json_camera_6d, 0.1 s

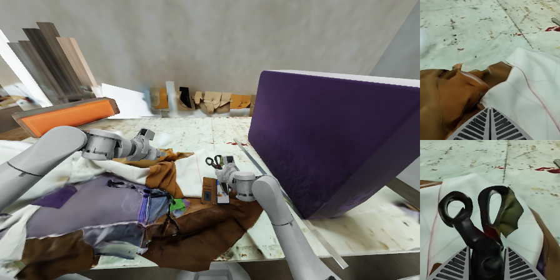R 63 187 726, -17 11 98, 98 -4 18, 40. L -259 81 669, 18 21 96, 97 14 -21, 0. Base. Camera 711, 0 -83 -55
{"right": {"position": [0.063, 0.187, 0.726], "rotation": [-0.063, -0.993, 0.099, 0.984, -0.045, 0.175], "gripper": 0.040}, "left": {"position": [-0.259, 0.081, 0.669], "rotation": [0.175, -0.969, 0.175, 0.969, 0.137, -0.206], "gripper": 0.000}, "base": [0.000, 0.000, 0.000]}

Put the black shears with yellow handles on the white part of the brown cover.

{"right": {"position": [0.044, 0.181, 0.737], "rotation": [-0.063, -0.993, 0.096, 0.984, -0.046, 0.174], "gripper": 0.000}, "left": {"position": [-0.261, 0.078, 0.670], "rotation": [0.178, -0.969, 0.171, 0.969, 0.143, -0.201], "gripper": 0.000}, "base": [0.000, 0.000, 0.000]}
